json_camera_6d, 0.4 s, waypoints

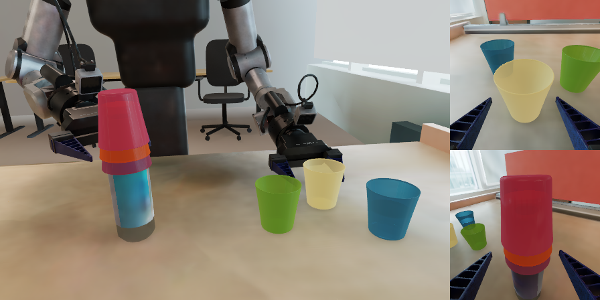R -177 -3 531, 68 34 -65, -73 25 -64, 102. L 192 60 646, 16 49 -85, -99 8 -13, 98. Camera 311, -3 -95 -31
{"right": {"position": [-0.177, -0.003, 0.531], "rotation": [0.057, -0.909, -0.414, -0.727, 0.246, -0.641], "gripper": 0.102}, "left": {"position": [0.192, 0.060, 0.646], "rotation": [-0.004, -0.865, -0.501, -0.988, 0.082, -0.134], "gripper": 0.098}}

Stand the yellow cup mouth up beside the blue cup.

{"right": {"position": [-0.188, -0.016, 0.539], "rotation": [0.059, -0.908, -0.415, -0.728, 0.245, -0.640], "gripper": 0.103}, "left": {"position": [0.188, 0.045, 0.655], "rotation": [-0.001, -0.865, -0.501, -0.988, 0.078, -0.134], "gripper": 0.099}}
